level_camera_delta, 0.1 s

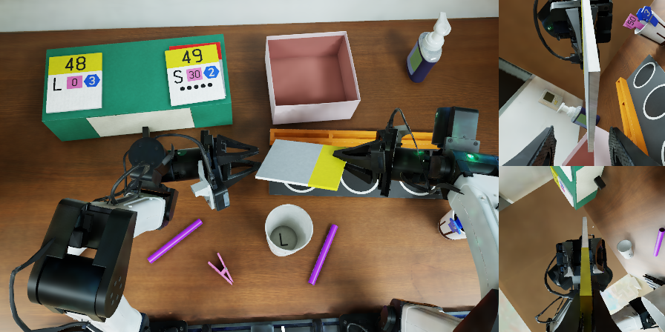R 167 676 275, -92 29 26, 11 83 -55, 5. L 16 691 278, 99 -5 10, 10 86 -51, 34. Camera 897, 1 93 36, 100 -1 0

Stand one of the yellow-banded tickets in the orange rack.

R500500500500500500495 L489502493497500500501
